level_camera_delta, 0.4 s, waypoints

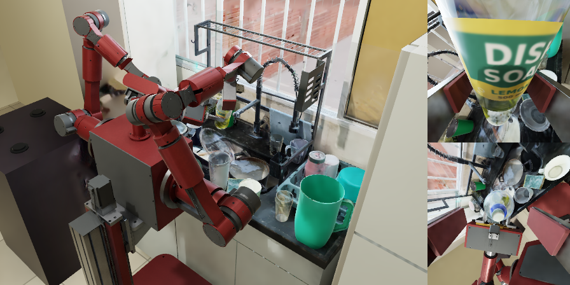R 46 630 1204, -3 79 61, -1 61 -79, 79. L 34 728 1274, 93 36 5, -16 55 -82, 60. Camera 1125, 0 56 83, 100 0 0

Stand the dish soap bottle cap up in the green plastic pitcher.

R498549535499499500499 L500500500500500500486
